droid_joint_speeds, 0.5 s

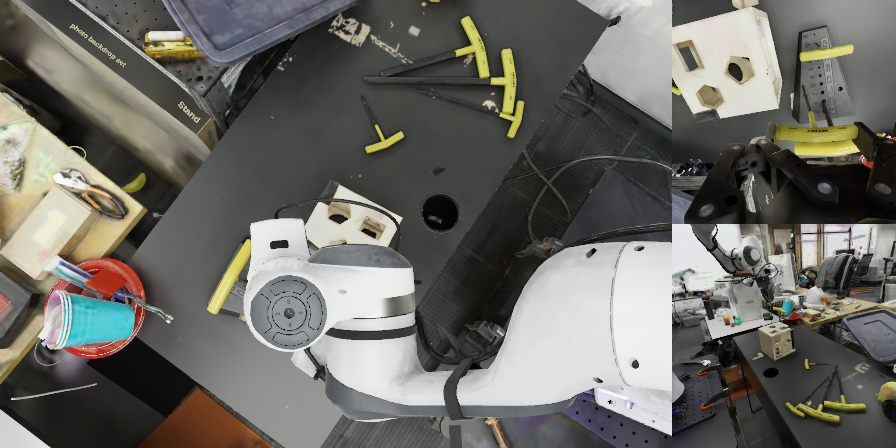R joints -4 13 28 -120 -20 139 42, 568 226 233, 17 -4 -98, 11 99 -2, 79. Camera 476 209 1111, 8 -11 -99, -83 -56 0

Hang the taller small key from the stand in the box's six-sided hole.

[-0.19, -0.18, -0.18, -0.07, 0.18, -0.16, 0.29, 0.56]
